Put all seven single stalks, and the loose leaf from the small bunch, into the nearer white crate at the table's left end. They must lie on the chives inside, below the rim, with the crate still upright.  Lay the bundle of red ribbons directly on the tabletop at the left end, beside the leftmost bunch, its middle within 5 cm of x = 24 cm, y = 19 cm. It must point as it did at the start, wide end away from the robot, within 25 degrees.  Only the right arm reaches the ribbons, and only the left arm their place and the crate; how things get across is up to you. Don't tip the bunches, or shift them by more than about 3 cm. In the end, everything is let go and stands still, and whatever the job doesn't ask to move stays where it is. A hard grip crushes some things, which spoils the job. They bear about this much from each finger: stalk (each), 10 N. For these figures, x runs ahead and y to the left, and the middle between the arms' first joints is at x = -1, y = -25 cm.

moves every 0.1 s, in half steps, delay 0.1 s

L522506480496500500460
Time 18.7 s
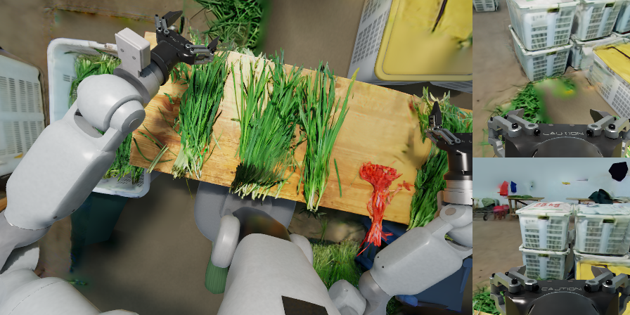C600 R631629264501525597600499500101e578627119 L478633306545558568585497447101e389581187

L544512461491500499460
L560512452490500497460e503498518
L559510455491500499460e502490525
L556512452490502502460
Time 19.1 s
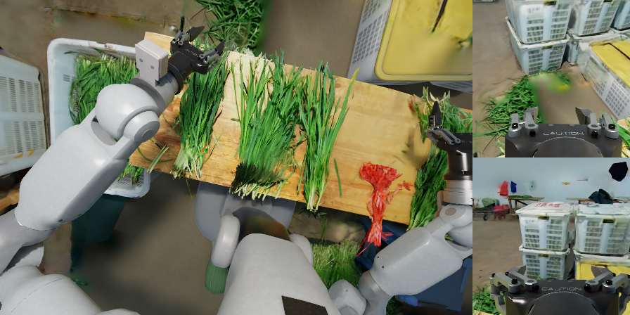C600 R631629264501525597600499500101e578627119 L486636300544562565585494448054e390583188

L558512451489502500468
L559510453490502497483e513512521
L560510452488502498494e511504528
L552512453489502500500
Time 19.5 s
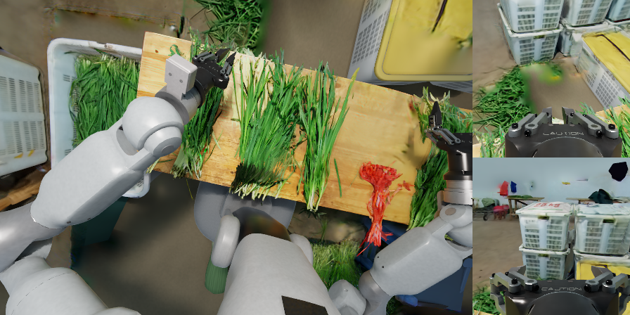C600 R631629264501525597600499500101e578627119 L496638290544567560585490449016e392586192

L558510451489502500500
L557512449489500500500e522520528
L559508453490502497500e518508534
L554510452489502500500
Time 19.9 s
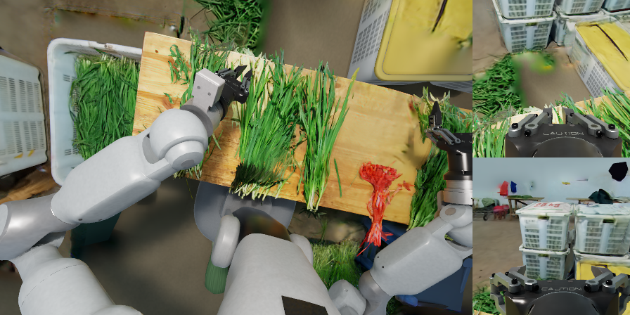C600 R631629264501525597600499500101e578627119 L507641281544571555585486449016e397590196

L558510451487502501500
L558508451489502500500e529518534
L555508454489502500500e525506542
L553512450490502502500
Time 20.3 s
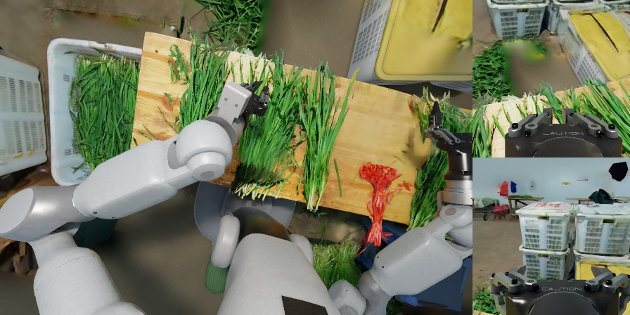C600 R631629264501525597600499500101e578627119 L518643272544576548585483451016e403595202

L556510452489502500500
L557508449487504501500e536514537
L556506452487502501500e537504548
L552510453489502500500
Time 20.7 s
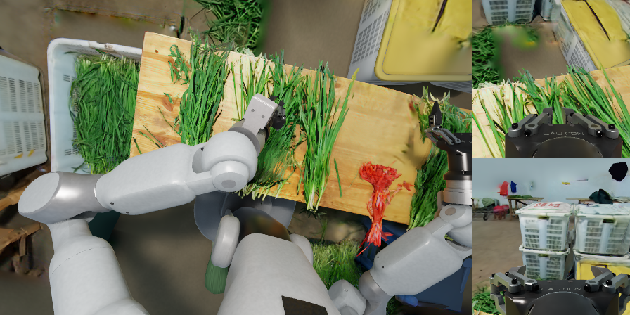C600 R631629264501525597600499500101e578627119 L528645262543580541585479451016e411599208

L553512450489504500500
L554510452488502503500e549510541
L553508455488502503500e546498550
L551510456488504503500
